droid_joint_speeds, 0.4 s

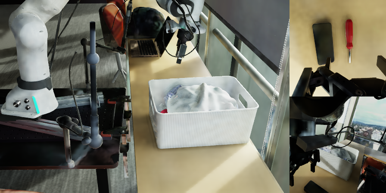R joints 31 46 -3 -78 10 113 25, 586 364 149, -21 3 -98, 1 100 3, 88. Camera 473 -1150 742, -3 88 -47, 100 3 0

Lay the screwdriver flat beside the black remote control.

[0.00, -0.02, 0.00, -0.03, -0.01, 0.03, 0.00, 0.00]
